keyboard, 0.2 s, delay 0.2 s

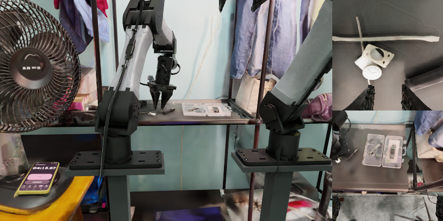R 205 -123 702, -5 72 69, 100 1 7, 94. L -29 212 878, -15 99 -3, 91 15 39, 29. Camera 251, 0 25 97, 100 0 0

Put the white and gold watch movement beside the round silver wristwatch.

-
